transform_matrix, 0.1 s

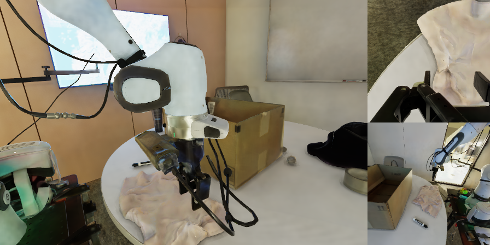R 433 -232 143, -1 1 -100, 7 100 0, 61. Camera 242 -544 444, 49 82 -29, 85 -53 -6
matrix: -0.998 0.065 -0.007 0.433 0.065 0.998 0.005 -0.232 0.007 0.005 -1.000 0.143; gripper: 0.061

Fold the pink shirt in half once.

matrix: -0.999 0.053 0.002 0.449 0.053 0.999 0.002 -0.238 -0.002 0.002 -1.000 0.107
